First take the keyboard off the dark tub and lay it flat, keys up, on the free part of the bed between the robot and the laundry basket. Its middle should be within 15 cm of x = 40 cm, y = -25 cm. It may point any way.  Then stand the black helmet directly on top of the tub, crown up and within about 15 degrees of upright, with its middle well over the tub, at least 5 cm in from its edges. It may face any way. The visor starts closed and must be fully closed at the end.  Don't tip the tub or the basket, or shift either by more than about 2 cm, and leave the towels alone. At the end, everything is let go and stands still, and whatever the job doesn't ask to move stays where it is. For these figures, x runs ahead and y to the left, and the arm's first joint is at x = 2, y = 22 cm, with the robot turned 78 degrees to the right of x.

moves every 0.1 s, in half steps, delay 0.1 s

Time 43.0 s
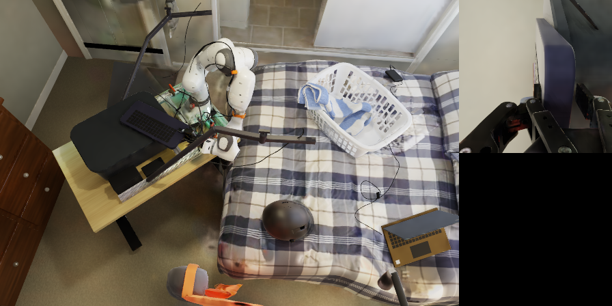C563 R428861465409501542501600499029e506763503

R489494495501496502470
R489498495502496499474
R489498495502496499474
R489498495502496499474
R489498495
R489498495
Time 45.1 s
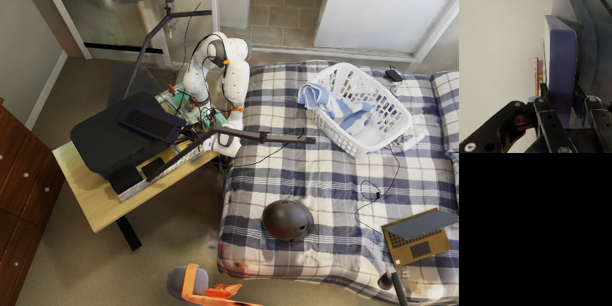C563 R429850464408501539501600499022e499754507

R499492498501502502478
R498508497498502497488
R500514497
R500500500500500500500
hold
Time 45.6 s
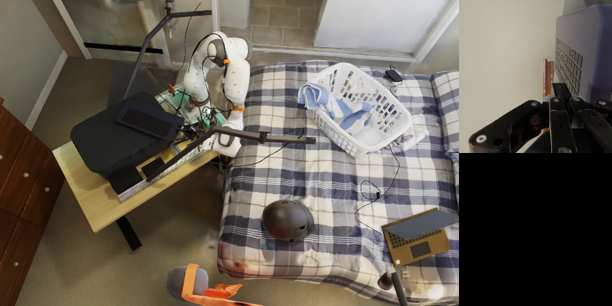C563 R428847464408499540499600500000e499754508

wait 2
R508502501500498500514
R517506500499496498512
R536516508499488498540
R555526517499480498531
R559538536498474497540
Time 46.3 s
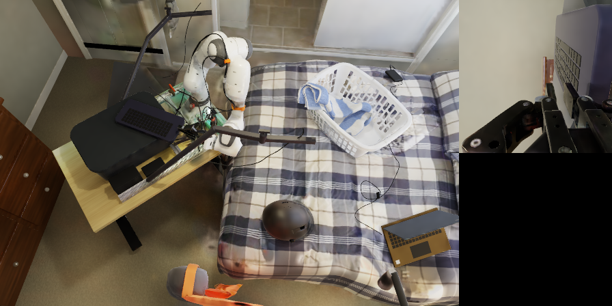C563 R431848463407499536499600501021e499754510

R552544554498474497540
R538544562495478496533
R524544560495482494540
R516544553494486492531
R510540547494490492522
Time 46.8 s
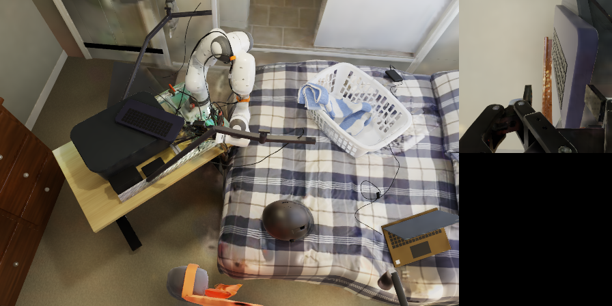C563 R439852470402496521497600502066e501753516

R509538543494492492513
R508536539494494492500
R507534537494496492500
R505530531494498492500
R505528531494498492505
